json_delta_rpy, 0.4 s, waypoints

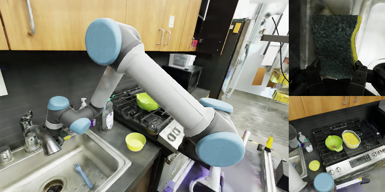R 627 375 141, 32 12 -94, -92 -20 -34, 55. Camera -53 525 708, 54 -74 -40, -77 -63 12

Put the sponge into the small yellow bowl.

{"arm": {"position": {"x": -22.1, "y": -7.4, "z": 4.5}, "rotation": {"roll": -1.6, "pitch": -1.3, "yaw": 0.4}, "grip": 0.18}}
